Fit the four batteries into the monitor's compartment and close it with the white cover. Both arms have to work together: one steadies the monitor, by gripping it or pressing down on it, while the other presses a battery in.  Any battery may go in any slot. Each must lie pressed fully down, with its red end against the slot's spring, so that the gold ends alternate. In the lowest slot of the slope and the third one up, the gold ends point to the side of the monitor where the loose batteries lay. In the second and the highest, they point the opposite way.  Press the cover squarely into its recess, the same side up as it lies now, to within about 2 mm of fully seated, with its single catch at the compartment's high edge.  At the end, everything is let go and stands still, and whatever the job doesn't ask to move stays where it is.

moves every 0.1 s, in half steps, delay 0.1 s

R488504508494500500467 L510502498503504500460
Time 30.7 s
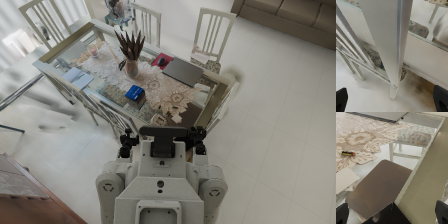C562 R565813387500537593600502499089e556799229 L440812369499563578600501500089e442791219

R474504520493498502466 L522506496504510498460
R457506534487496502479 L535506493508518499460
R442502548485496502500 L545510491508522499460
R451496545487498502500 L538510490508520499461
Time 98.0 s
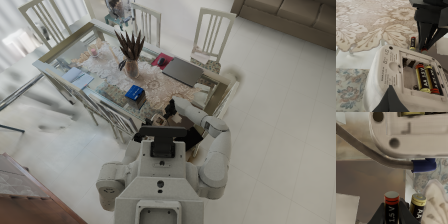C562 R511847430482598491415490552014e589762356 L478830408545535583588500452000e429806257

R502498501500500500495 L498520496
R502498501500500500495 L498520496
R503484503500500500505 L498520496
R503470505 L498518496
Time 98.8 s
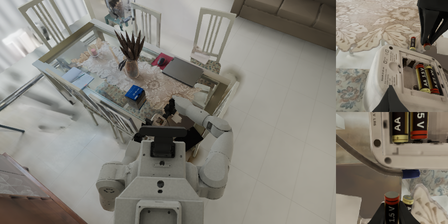C562 R507837426477597489415485550014e594760355 L478830408545535583588500452000e429806257

R456452441497496524500 L498518496
R460468439497496521500 L498520496
R468482448497498519500 L498520496
R470492455497498516500e512524474 L498518496
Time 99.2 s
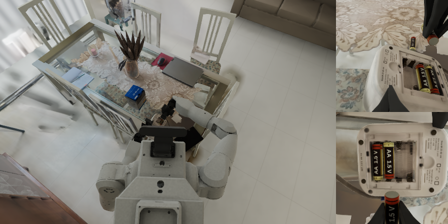C562 R499828417463592488417473548014e600760353 L478830408545535583588500452000e429806257

R472498462498498514500e507526477 L498518496
R472502465498496514500 L498520496
R481502473499496510500 L498520496
R489510482 L498518496
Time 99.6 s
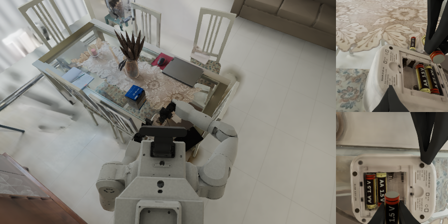C562 R493827410455588486419466547014e601764349 L478830408545535583588500452000e429806257

R491512492 L498518496
R490512494 L498520496
R491512495500498503500 L498520496
R491510495 L498518496
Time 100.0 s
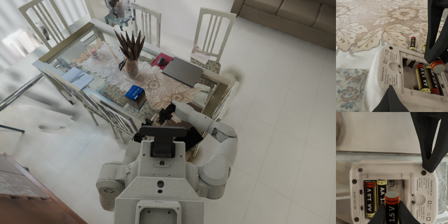C562 R492829409453587487419464547014e601765348 L478830408545535583588500452000e429806257

R494512495 L498518496
R494512498 L497518497
R493510499 L498520496
R494508498 L498518496
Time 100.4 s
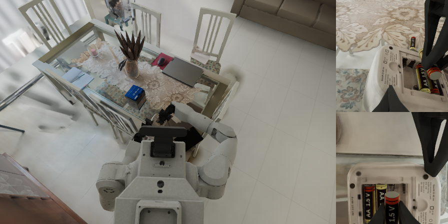C562 R491831408453587486419464547014e600766348 L478830408545535583588500452000e429806257

R494506498 L498520496
R496504499 L498520496
R496504499 L498520496
R497502497 L498518496
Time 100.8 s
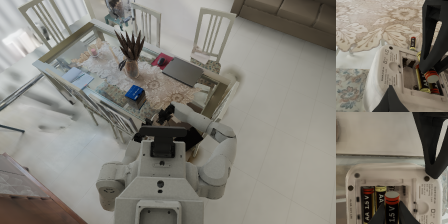C562 R491831408453587486419464547014e600766348 L478830408545535583588500452000e429806257

L498518496
L498518496
L498518496
L498520496
L498520496
L498518496
L498520496
L498520496
L498518496
L498518496
R497508500 L498520496
R494516500 L498520496
R496514499 L498518496
R496512499 L498518496
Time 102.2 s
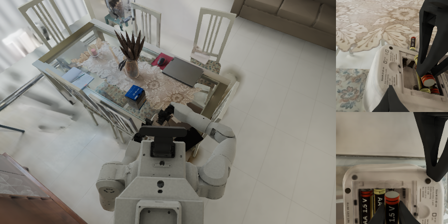C562 R490834408453587486419464546014e598767348 L478830408544535583588500452000e429806257

R499512504 L498520496
R498512509498502499500 L498520496
R499510504 L498520496
R500506506 L498520496
